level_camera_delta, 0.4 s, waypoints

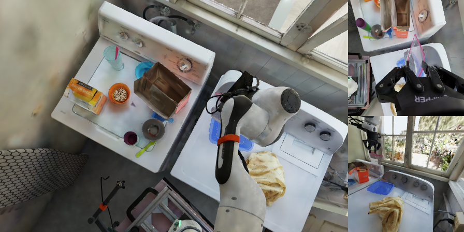R 232 978 242, -24 95 20, 67 1 74, 42. Camera 1375, 0 98 20, 100 0 0

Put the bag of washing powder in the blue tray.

R553564468502497500461
